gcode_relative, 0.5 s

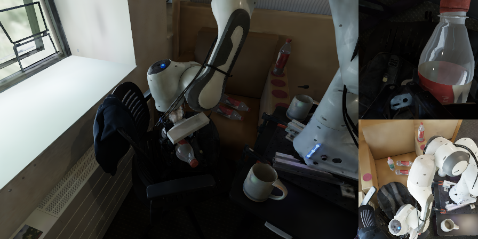R 395 252 -2, -19 -10 -98, 38 91 -17, 63. Camera 119 683 588, 43 -63 -65, -82 -57 1

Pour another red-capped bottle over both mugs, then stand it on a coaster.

G91 G1 X-135.7 Y-41.1 Z79.3 A-21.6 B2.6 C-23.4 S22.9
